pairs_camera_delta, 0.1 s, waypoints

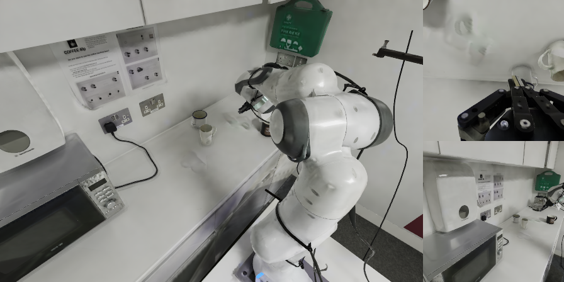R 153 -155 1032, -37 26 89, -72 53 -46, 0. Camera 770, -1 -74 -67

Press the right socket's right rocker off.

position x=-97 y=-31 z=+26 rotation rx=-2.5 ry=-2.4 rz=+1.4 grip=+1
